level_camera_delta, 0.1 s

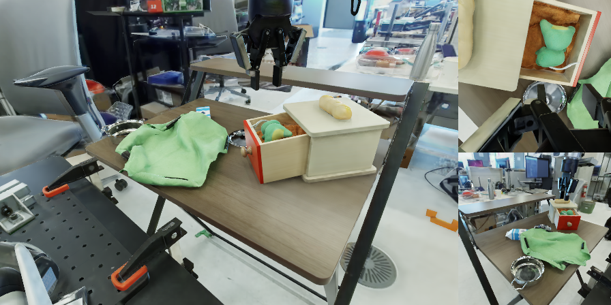R 66 142 494, -1 100 2, -92 -1 -39, 45. Camera 315, -2 52 86, 100 4 0

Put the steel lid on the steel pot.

R487513552498460498510
